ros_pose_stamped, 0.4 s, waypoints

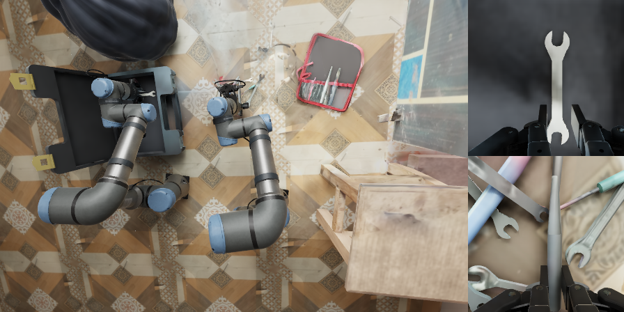R 480 -39 34, 4 -20 -98, 22 -95 21, 14. L 496 474 43, 0 0 -100, 98 19 0, 25. Camera 470 -143 1175, -21 9 -97, 10 -99 -12
right_pose: {position: {x: 0.4800, y: -0.0387, z: 0.0338}, orientation: {x: 0.988, y: 0.114, z: 0.008, w: 0.103}}
right_gripper: {position: 0.0142}
left_pose: {position: {x: 0.4964, y: 0.4745, z: 0.0433}, orientation: {x: 0.635, y: 0.772, z: -0.002, w: 0.001}}
left_gripper: {position: 0.0253}

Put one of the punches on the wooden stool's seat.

right_pose: {position: {x: 0.4804, y: -0.0371, z: 0.0531}, orientation: {x: 0.988, y: 0.114, z: 0.009, w: 0.102}}
right_gripper: {position: 0.0000}
left_pose: {position: {x: 0.4965, y: 0.4743, z: 0.0430}, orientation: {x: 0.635, y: 0.772, z: -0.002, w: 0.001}}
left_gripper: {position: 0.0251}
